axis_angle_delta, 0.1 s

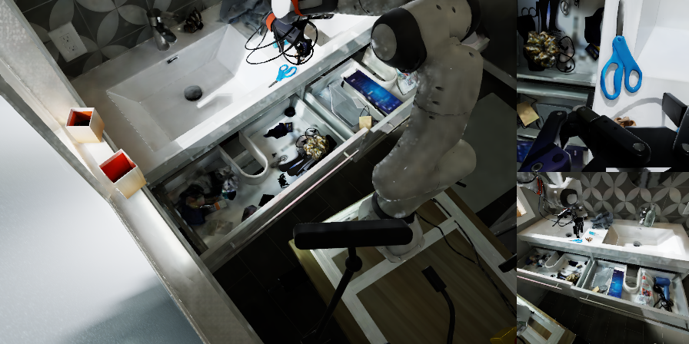R 611 -22 58, -6 7 -100, 96 29 -4, 82. Camera -138 545 972, 39 -23 -89, -50 -87 1

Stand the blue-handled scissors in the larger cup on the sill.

position: -0.1 0.2 -0.2; rotation: 0.51 0.00 -0.86 0.5; gripper: 8.2
